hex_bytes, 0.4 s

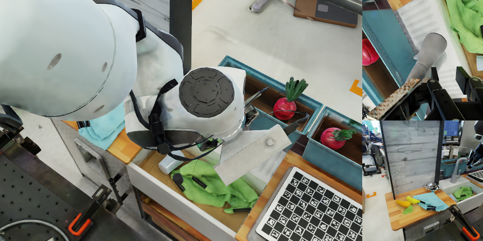R 104 702 402, 21 91 34, -82 36 -45, 28. Camera 876, 0 85 53, 100 0 0

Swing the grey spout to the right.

7FA8008007F5803807AAD
